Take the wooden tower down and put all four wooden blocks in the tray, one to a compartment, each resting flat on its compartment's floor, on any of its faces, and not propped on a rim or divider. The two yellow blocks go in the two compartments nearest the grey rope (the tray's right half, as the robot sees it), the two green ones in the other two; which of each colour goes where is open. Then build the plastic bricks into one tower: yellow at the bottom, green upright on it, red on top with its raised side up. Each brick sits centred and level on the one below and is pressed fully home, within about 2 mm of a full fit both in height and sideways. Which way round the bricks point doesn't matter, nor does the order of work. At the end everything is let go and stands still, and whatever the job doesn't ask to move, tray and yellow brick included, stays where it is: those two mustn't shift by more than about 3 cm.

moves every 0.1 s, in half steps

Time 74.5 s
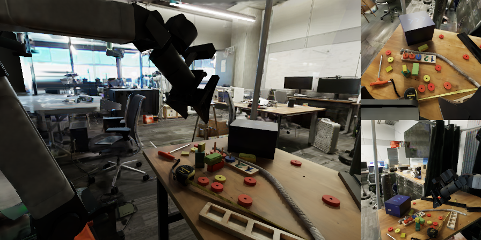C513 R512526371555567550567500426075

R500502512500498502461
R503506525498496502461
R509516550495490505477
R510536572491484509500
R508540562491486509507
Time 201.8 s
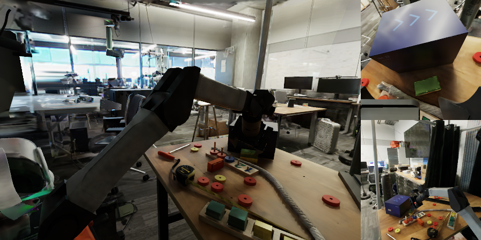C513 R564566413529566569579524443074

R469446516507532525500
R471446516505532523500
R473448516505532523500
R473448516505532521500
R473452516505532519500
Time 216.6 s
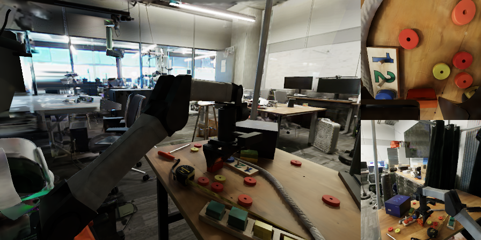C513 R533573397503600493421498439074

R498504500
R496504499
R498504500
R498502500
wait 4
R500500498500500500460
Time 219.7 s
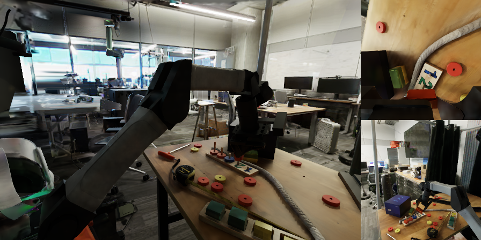C513 R556560398531592523451536421061

R538452485510464471490
R536452487508464471490
R534452487506466471490
R534456489504466468490
R532460488504466470490
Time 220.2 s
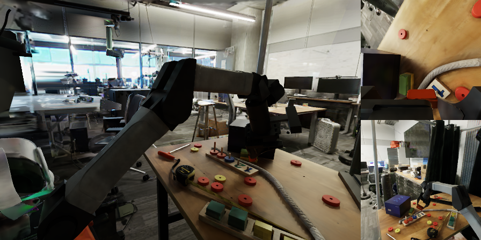C513 R565560396541585534475546415061

R530462488502468470490
R532462488502468470490
R530468488500470472490
R530470490500470472490
R527480492498470471490
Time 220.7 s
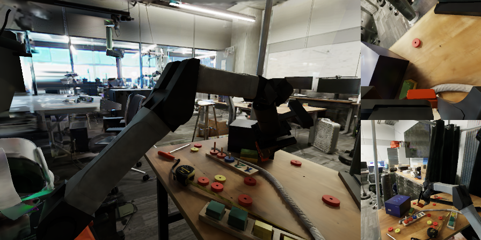C513 R573558396549576542500548413061

R527488492496468471490
R525494491494468473490
R527496492494468471490
R527506494494470473490
R525518493491470475490
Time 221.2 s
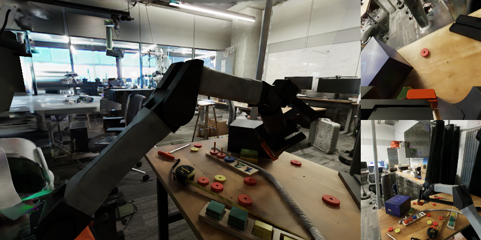C513 R579558396554568549523545414061

R525520497490470472490
R527528498488468472490
R523540497486468474490
R524546499486468474490
R524552499484468473490
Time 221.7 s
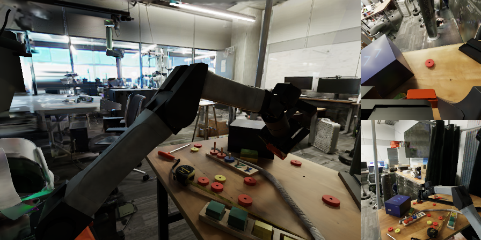C513 R587559397559557558550531419061

R522552501484468473490
R522550501484468471490
R522548501484468469490
R520548501484470469490
R516548500484474473490
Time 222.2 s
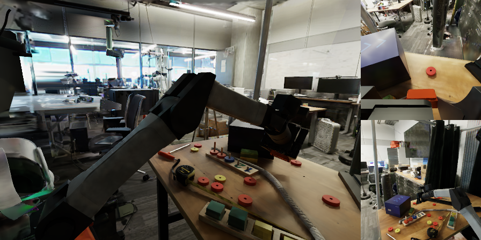C513 R592564400559548565569511429061

R508544497486480482490
R505542497489484490490
R503538496493488495490
R505538497495490495490
R505534495496494497490
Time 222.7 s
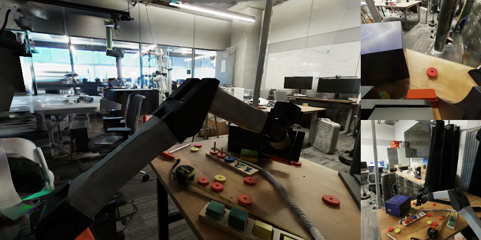C513 R593568400558546568576501435061

R501534494
R499536492
R499534492
R497530492497498506490
R499528492497498506490
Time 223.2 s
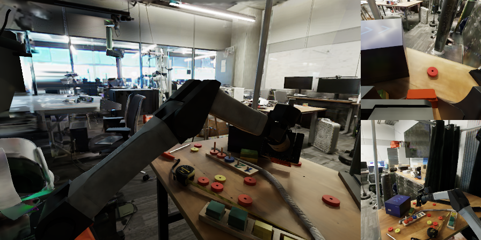C513 R593570400557546568577500436061

R499524492
R501522492
R501518492
R501514494
R501506496
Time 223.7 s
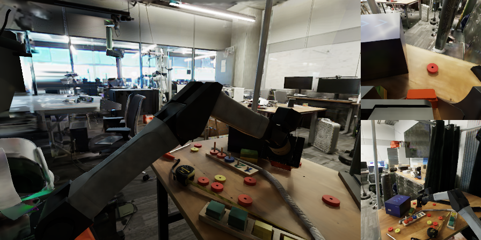C513 R593573399556548568577501436061

hold
hold
hold
R500498502500500500514
R500498502500500500514
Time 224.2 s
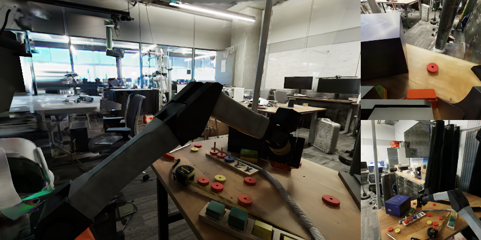C513 R593573399556548568577501436068

R502498502500500500513
R502496502
R502496502
R504494503
R504494503
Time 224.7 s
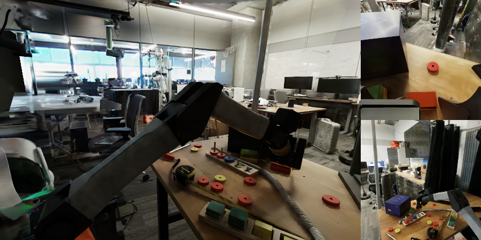C513 R593573399555549568577501436074

R504492503
R499496504498500500500
R497500508495500503500
R497508508491500505500
R501512506489500507500
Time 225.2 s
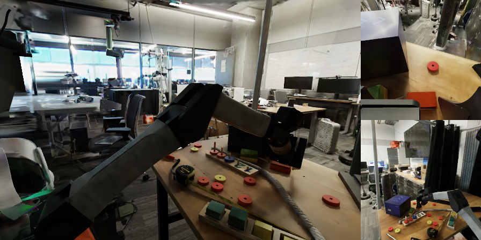C513 R593574399553552567577502436074

R502514502489502505500
R503514505490502503500
R501508504492502499500
R503502506
R499500508
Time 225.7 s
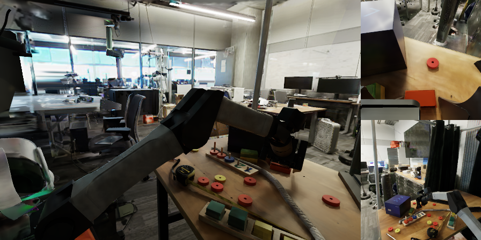C513 R593576398552557564577502436074

R499500508
R499500508
R499500508
R497500510
R497500508
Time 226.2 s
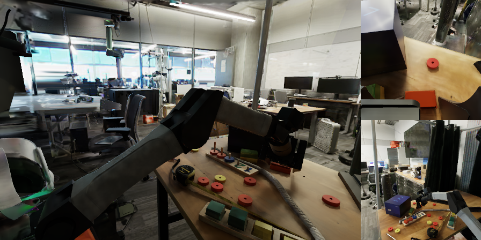C513 R593576399552557563577501436074

R499500504
hold
hold
hold
R502500498502500500460
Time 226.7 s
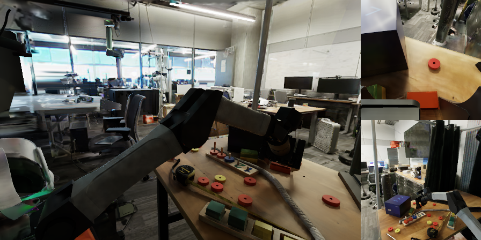C513 R593576400552557563577500436068

R502500498502500500460
R500500498500500500460
R500502498500500502460
R500500498500500500460
R500500498500500500460
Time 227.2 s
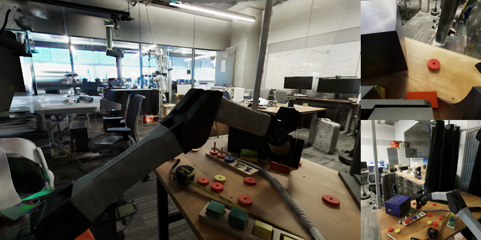C513 R593576400553557563577500436061

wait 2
R500456500503500494490
R502410502506500487490
R502392502508500485490
R504376503509500481490
R493378507510496483490
R480394511510492487490
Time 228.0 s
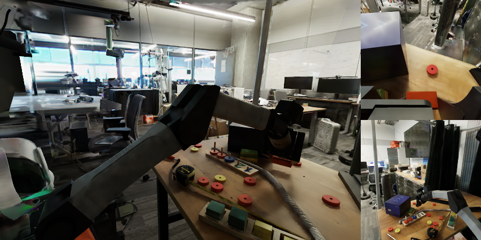C513 R594568400555553565577498436061

R452414526511482493490
R426434538512472502490
R432450537510474501490
R425454546510470503490
R423454546510470501490
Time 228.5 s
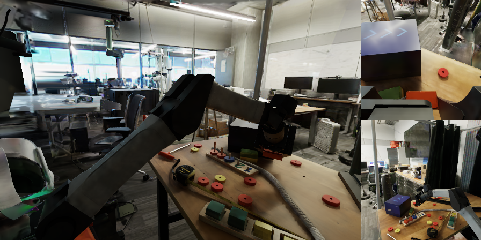C513 R585565404546552572583503445061

R423450542512470502490
R434446537510474499490
R443448532510476499490
R450452527508480499490
R453456522508482499490
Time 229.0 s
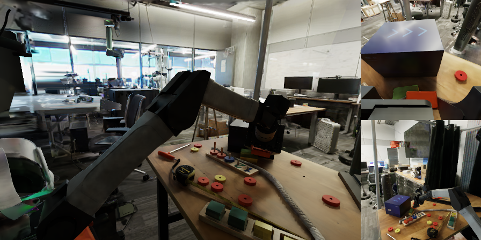C513 R577565409535551579589508455061

R455460520506484499490
R457458518506486499490
R459458518506486499490
R463458517506488497490
R466462515506490499490
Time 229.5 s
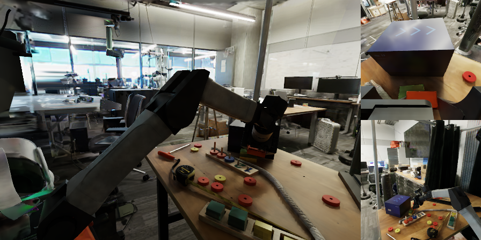C513 R574565411530550581591510460061

R466468515504490499490
R470468514504490499490
R470468514504492499490
R472468512504492499490
R474468511504494499490
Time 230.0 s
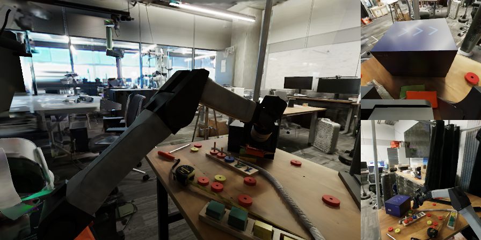C513 R573565412529550582592510461061

R475468509504494499490
R475468509504494499490
R481470509502494498490
R489472507
R496480501
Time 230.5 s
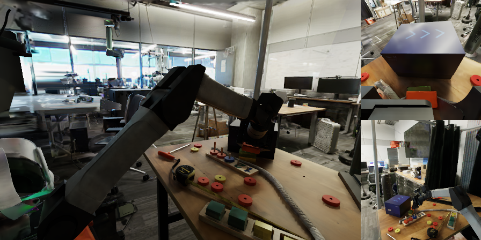C513 R569562413526549583593511464061

R502486498
R505494497
R505500497
R504500499
R504500499
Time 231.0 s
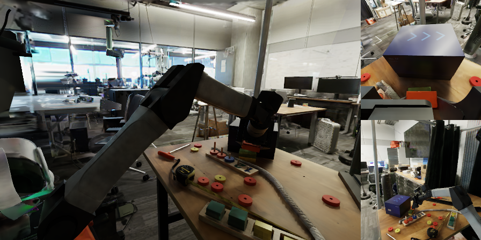C513 R569561413526549583593510465061

R504500499
R504500499
R504500499
R504500499
R504500499
R504500499
R504500499
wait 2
R507500509505498495490
R510500518507496491490
R507506519505494493490
R498524512
R496532512
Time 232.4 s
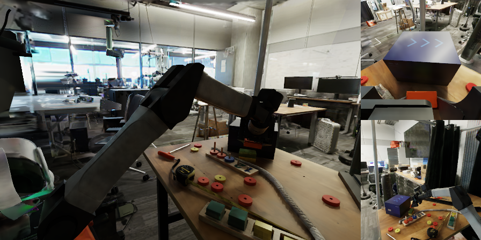C513 R571558415528544585594506466060

R496540512
R497544510499496504490
R495550509497496506490
R491558507495496509490
R491560507495496509490
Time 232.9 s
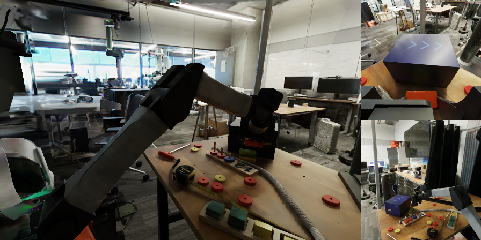C513 R572558415529543586594504466060

R491558507495496509490
R491554507497496510490
R491552507497496510490
R491552507497496510490
R491550507497498510490
